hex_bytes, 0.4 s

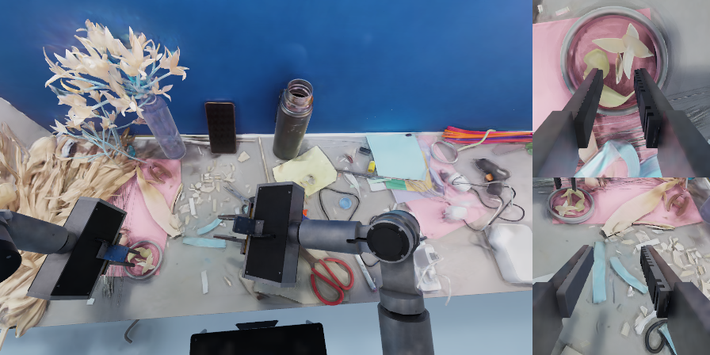R -62 472 115, -75 63 20, 14 -14 98, 33. L -273 569 63, 16 99 -2, -15 0 -99, 21. Camera 622, 5 90 44, 100 -6 0

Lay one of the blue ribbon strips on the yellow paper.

800800800800800800A828107F07BF7F57E7802C85
